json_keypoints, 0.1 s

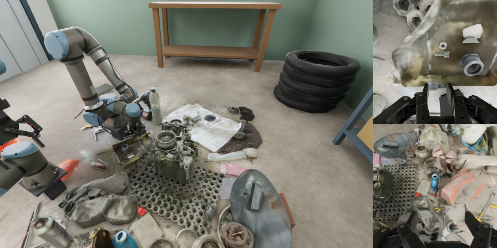R 374 -328 547, 47 1 -88, 0 -100 -1, 87. L 196 243 112, -31 18 -93, -50 -86 0, 37. Camera 932 -418 926, -35 71 -61, 90 45 0
{"right": {"points": [317.8, -329.2, 653.1, 374.1, -274.8, 547.6, 373.6, -381.8, 546.5]}, "left": {"points": [233.7, 220.6, 223.8, 182.1, 218.1, 111.9, 210.8, 267.3, 112.0]}}

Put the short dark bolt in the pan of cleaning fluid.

{"left": {"points": [226.3, 203.9, 171.6, 184.2, 217.9, 59.6, 194.4, 235.1, 59.8]}}
